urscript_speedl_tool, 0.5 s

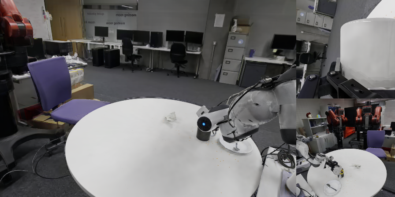R 460 520 1003, 53 30 79, 7 92 -39, 82. Camera 676, 2 38 92, 100 -5 0

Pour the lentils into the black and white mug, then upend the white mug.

speedl(in_tool([-0.023, -0.013, -0.007, 0.08, 0.04, -0.44]), a=5)
rq_move(133)
